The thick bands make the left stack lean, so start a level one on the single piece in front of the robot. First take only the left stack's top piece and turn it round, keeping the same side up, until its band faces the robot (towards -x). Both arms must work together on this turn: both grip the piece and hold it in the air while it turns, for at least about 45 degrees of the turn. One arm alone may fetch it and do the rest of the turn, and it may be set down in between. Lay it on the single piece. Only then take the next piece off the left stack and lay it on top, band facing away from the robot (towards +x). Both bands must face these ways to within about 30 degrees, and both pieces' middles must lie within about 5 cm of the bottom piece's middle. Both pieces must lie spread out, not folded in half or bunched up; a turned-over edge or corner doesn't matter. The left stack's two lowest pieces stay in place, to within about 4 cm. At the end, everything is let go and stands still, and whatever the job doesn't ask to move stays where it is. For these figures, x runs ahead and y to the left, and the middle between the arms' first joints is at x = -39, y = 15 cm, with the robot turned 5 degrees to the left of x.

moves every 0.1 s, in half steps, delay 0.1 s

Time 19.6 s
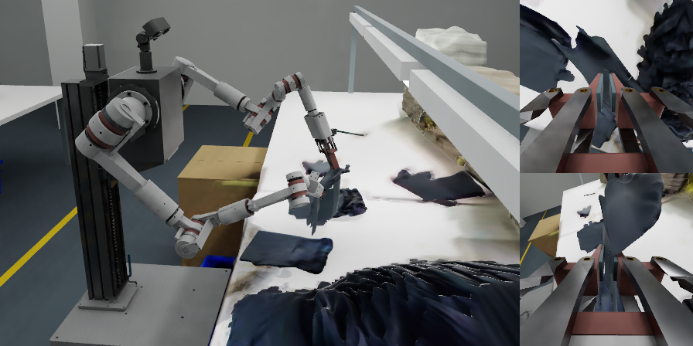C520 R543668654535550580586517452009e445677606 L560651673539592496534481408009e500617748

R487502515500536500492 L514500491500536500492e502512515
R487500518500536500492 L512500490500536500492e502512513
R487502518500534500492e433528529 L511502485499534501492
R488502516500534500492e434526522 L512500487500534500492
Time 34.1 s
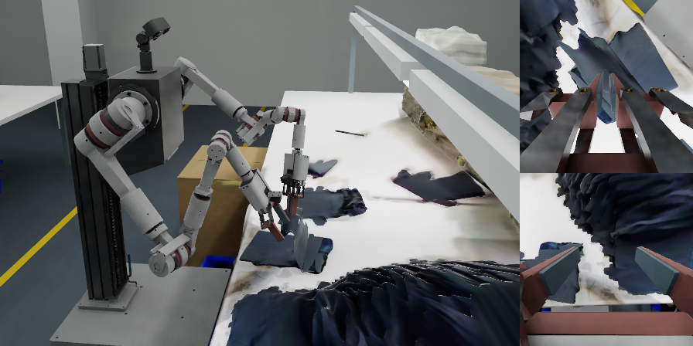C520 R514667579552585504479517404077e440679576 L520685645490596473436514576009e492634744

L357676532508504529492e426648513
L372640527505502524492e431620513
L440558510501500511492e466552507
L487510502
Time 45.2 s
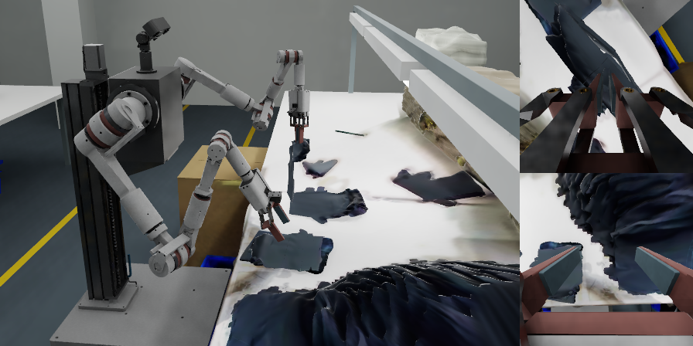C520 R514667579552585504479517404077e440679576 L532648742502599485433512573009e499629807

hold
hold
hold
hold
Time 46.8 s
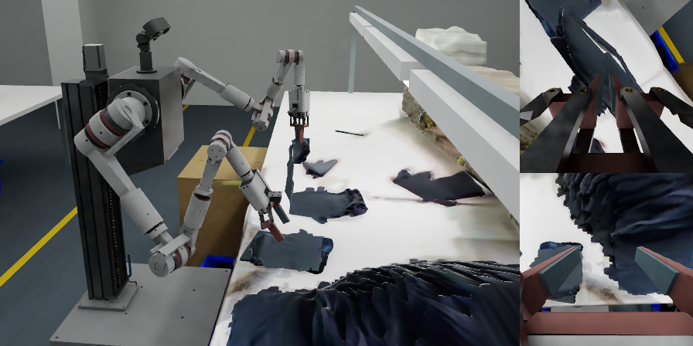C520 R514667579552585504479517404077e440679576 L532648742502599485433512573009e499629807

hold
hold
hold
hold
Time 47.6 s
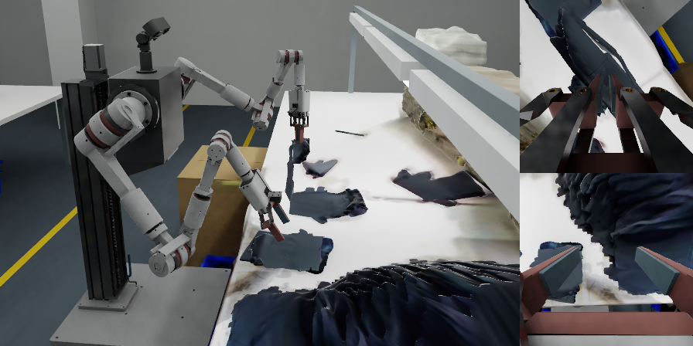C520 R514667579552585504479517404077e440679576 L532648742502599485433512573009e499629807

hold
hold
hold
hold
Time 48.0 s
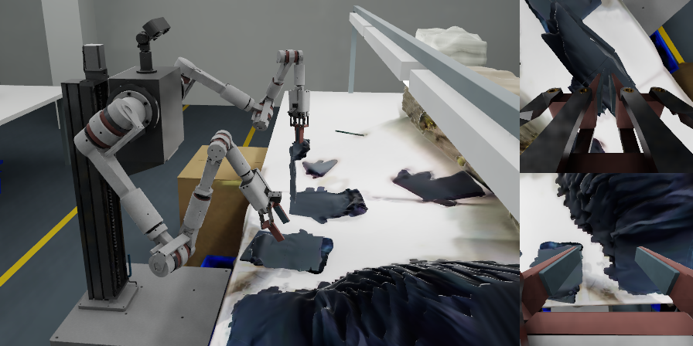C520 R514667579552585504479517404077e440679576 L532648742502599485433512573009e499629807

hold
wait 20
L495504479499502501492e504502487
L479514425499504504492e510504450
L454522358498506509492e517506404
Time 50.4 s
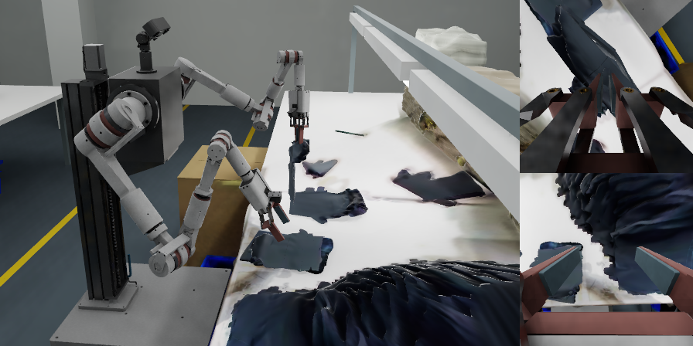C520 R514667579552585504479517404077e440679576 L531650735500599484433512573009e500629799

L423524308496510510492e516504366
L395520283498512509492e508500342
L371514280499512507492e496490332
L354506297499514504492e484482337
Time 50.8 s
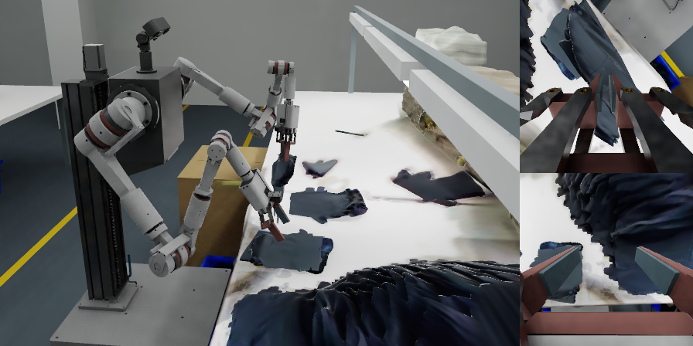C520 R514667579552585504479517404077e440679576 L509654690492598483437509577009e501629772

L359500331501512501492e475478355
L385496377501508499492e473478387
L429496430500506500492e481486434
L472498474e492496476
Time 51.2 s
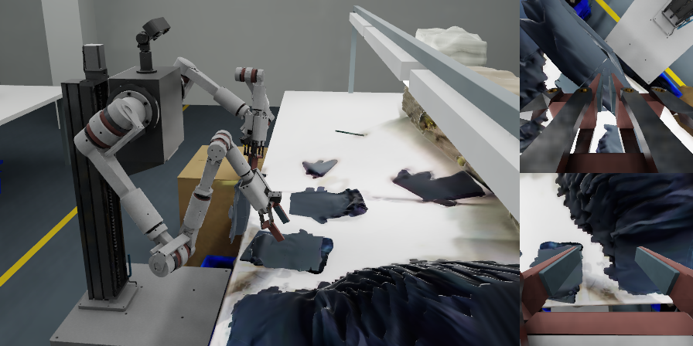C520 R514667579552585504479517404077e440679576 L485654663490598483442508581009e497626748

L496498496
hold
hold
hold
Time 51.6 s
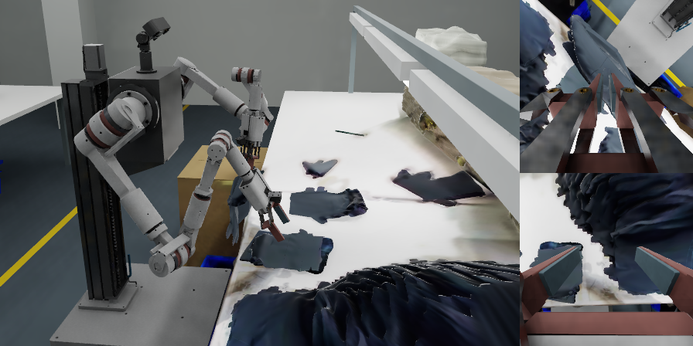C520 R514667579552585504479517404077e440679576 L484654662490598483442508581009e497625746

hold
hold
hold
hold
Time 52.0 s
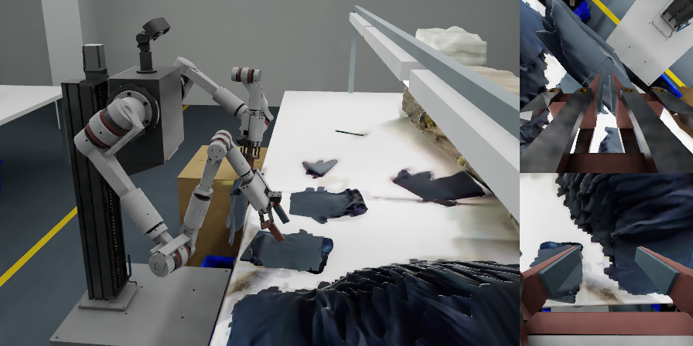C520 R514667579552585504479517404077e440679576 L485654662490598483442508581009e497625746

hold
hold
hold
hold
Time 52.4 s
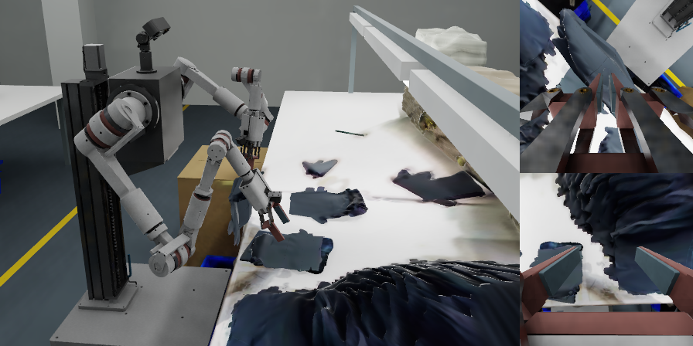C520 R514667579552585504479517404077e440679576 L485654662490598483442508581009e497626746

L512510492499500499492e499506501
L550536475496498496492e494518500
L592566465495498493492e490532502
L618592472498498490492e486540503
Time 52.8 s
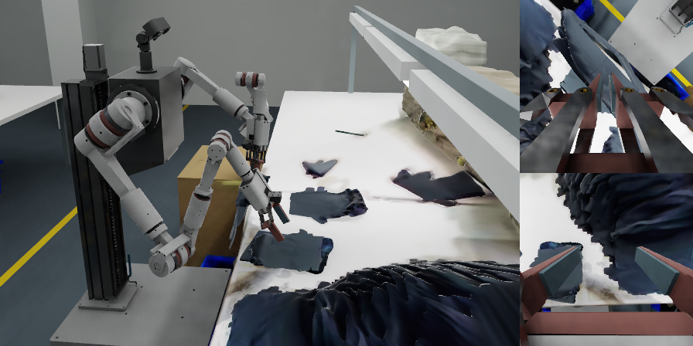C520 R514667579552585504479517404077e440679576 L500664656495598480442513581009e495630746

L621604486501498487492e485542505
L602594501504500487492e486536503
L563562508504500493492e490524502
L520526505e497510500
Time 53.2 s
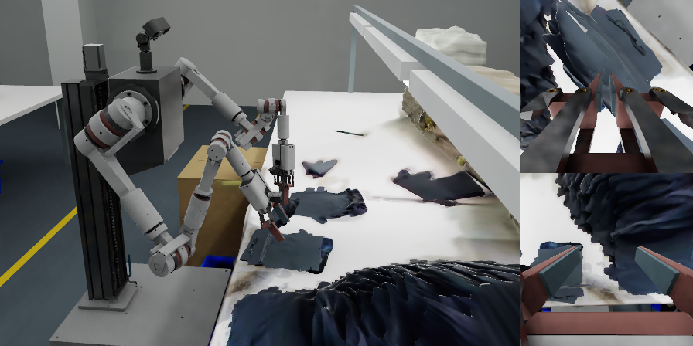C520 R514667579552585504479517404077e440679576 L518680656503598482443516581009e493635747

L503506503
L500500500
hold
hold
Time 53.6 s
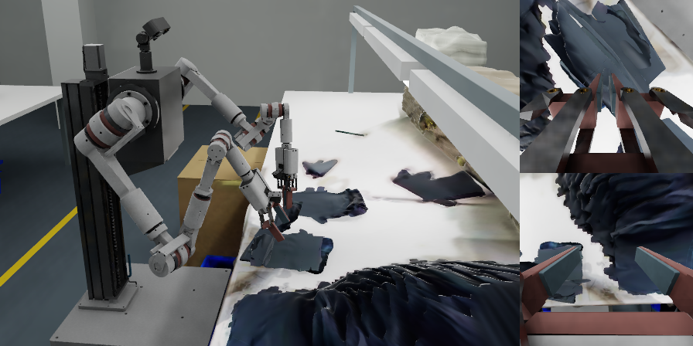C520 R514667579552585504479517404077e440679576 L518681656503598482443516581009e492637747

L517516494497500497492e497506500
L554560479494498492492e487526499
L589606476491496486492e474544498
L598632487494498483492e467556500
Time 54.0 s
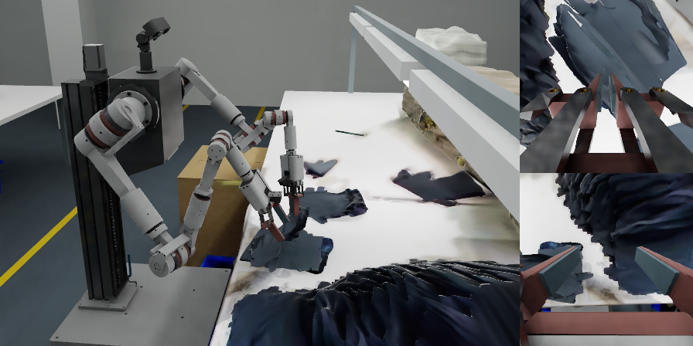C520 R514667579552585504479517404077e440679576 L530692652510597477444525579009e490641747

L585628502499500483492e469550499
L551588506499502489492e479532500
L514536505e490514502
L500508503
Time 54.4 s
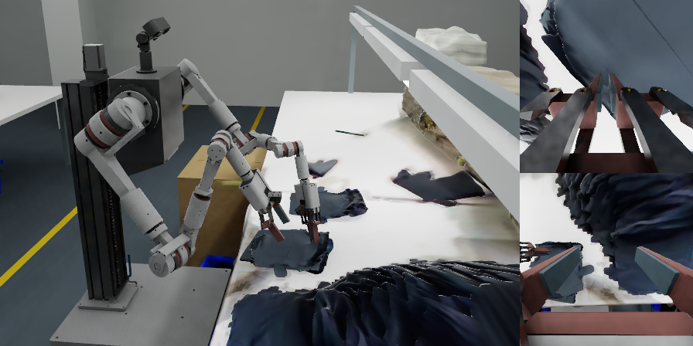C520 R514667579552585504479517404077e440679576 L543711652518595476447530579009e486649747

hold
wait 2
L500500500500500500528
L500500500500500500528
L500500500500500500521
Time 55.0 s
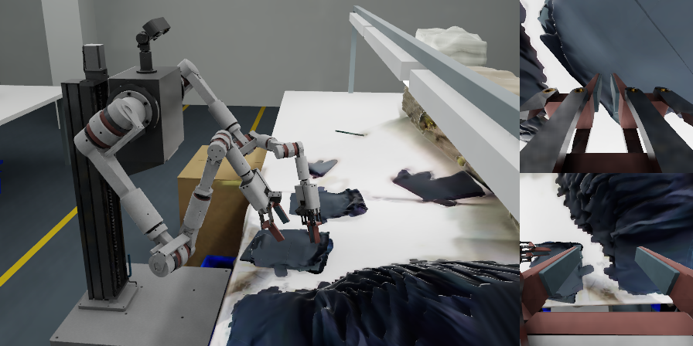C520 R514667579552585504479517404077e440679576 L543711652518595476447530579030e485649747

L500500500500500500505
hold
hold
hold
L500486500500500500540
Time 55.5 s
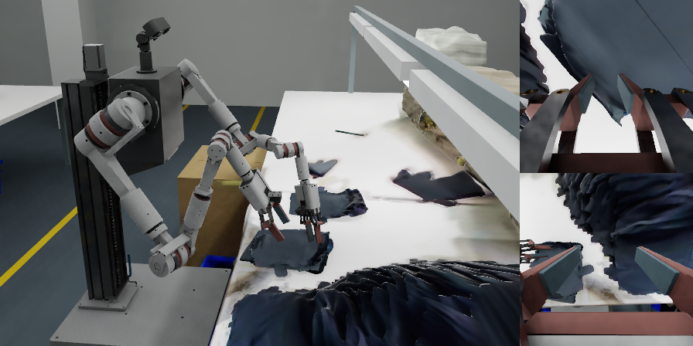C520 R514667579552585504479517404077e440679576 L543711652518595476447530579034e486648747

L499472501500500500540
L503452508500500500531
L505438515500500500513
L507434525
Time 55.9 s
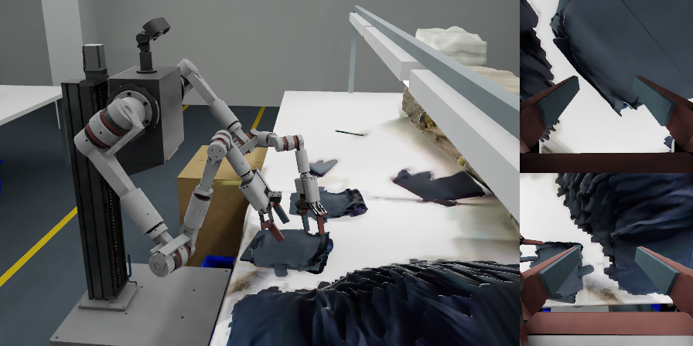C520 R514667579552585504479517404077e440679576 L543702654518595476447530579077e487646748

L509436532
L507464520
L503492503
hold
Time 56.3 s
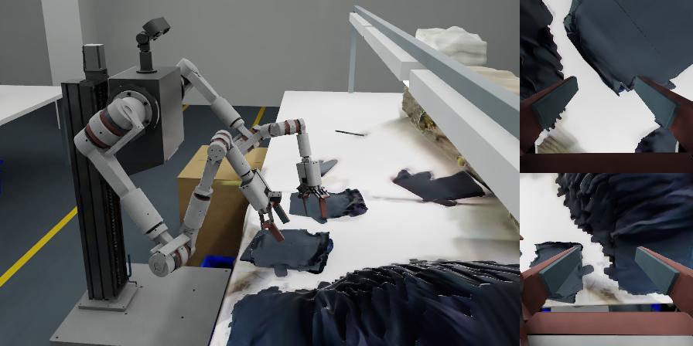C520 R514667579552585504479517404077e440679576 L544693658518595476447530579077e490645752

hold
L501496511500496500500e500504508
L502488542499492501500e501514528
L504480582499486504500e501526555
L507472617499478504500e499534575
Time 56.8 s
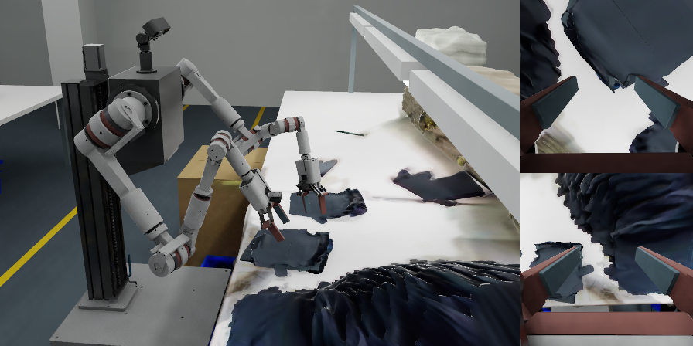C520 R514667579552585504479517404077e440679576 L544690668518595476442530576077e490647758

L504464641499476501500e496538591
L499462656500474500500e492536598
L495460655500474497500e489530595
L490464642501478496500e487526586
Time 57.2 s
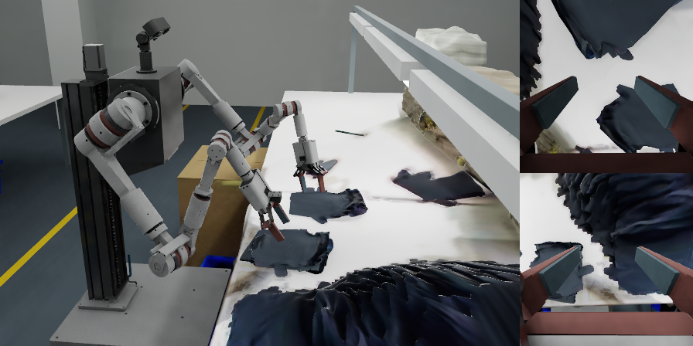C520 R514667579552585504479517404077e440679576 L544682700522595480428530563077e489654775

L488472614503482497500e488518567
L493482567501488499500e492508539
L498494523e496504516
L499500504
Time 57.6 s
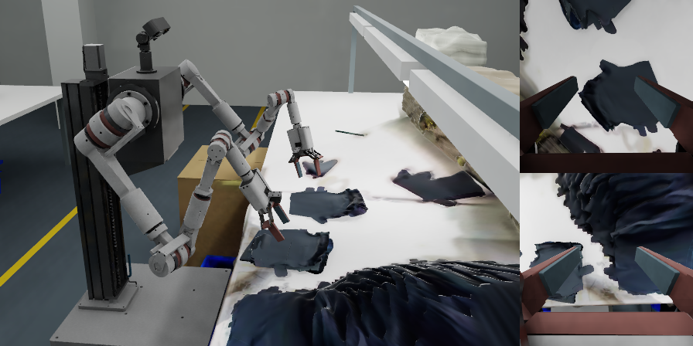C520 R514667579552585504479517404077e440679576 L542677716526595484423530556077e487657786

hold
hold
hold
hold
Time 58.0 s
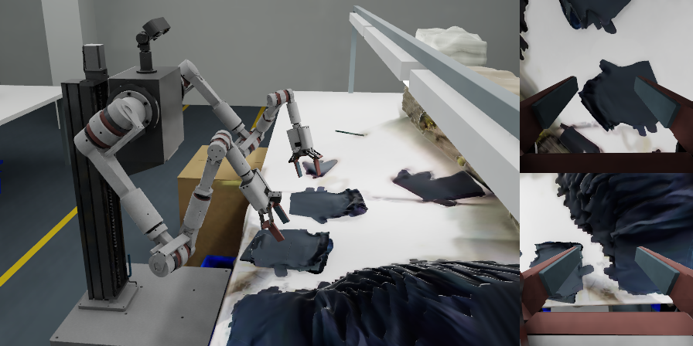C520 R514667579552585504479517404077e440679576 L542677716526595483423530556077e487657786

hold
hold
hold
hold
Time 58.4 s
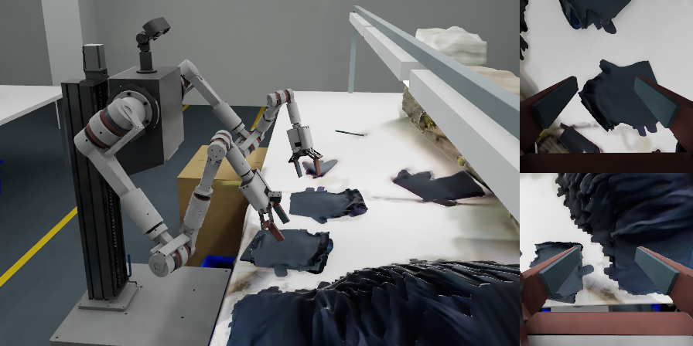C520 R514667579552585504479517404077e440679576 L542677716526595483423530556077e487657786

hold
hold
hold
hold
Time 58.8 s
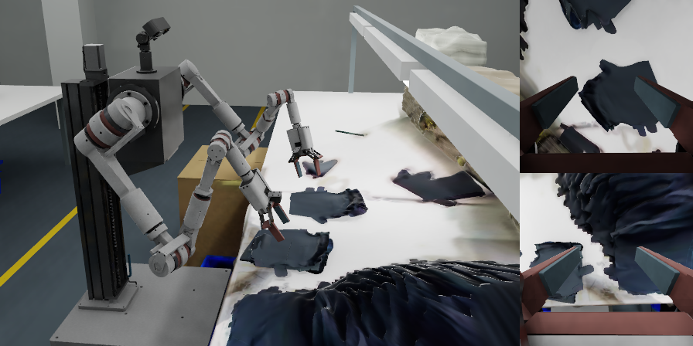C520 R514667579552585504479517404077e440679576 L542677716526595483423530556077e487657786

done
